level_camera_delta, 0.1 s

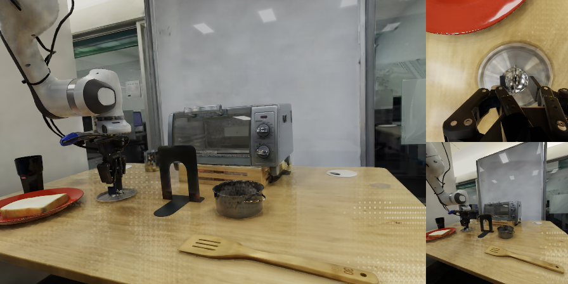R -314 220 748, -2 100 -1, 8 1 100, 39. Camera 245, -1 13 99, 100 7 0

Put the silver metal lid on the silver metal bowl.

R502500500500499498501
